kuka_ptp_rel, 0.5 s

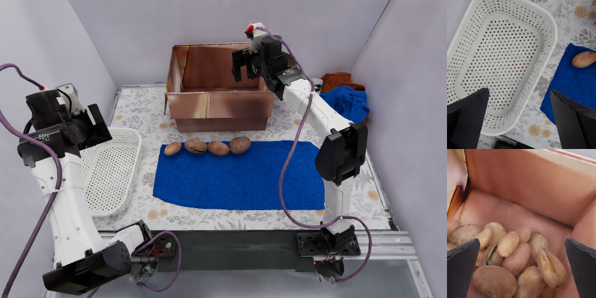R joints 25 120 115 -15 -1 1, 560 -44 287, 85 41 -32, 43 -90 -1, 91. L joints 23 64 83 -62 0 0, 249 411 303, 68 29 -68, 39 -92 0, 69. Camera -126 23 852, 51 2 -86, 0 -100 -2

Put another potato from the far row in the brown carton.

R: PTP_REL {A1 -0.08, A2 0.10, A3 0.31, A4 -0.21, A5 -0.08, A6 -0.03}
R: GRIP(91.7)
L: GRIP(69.4)
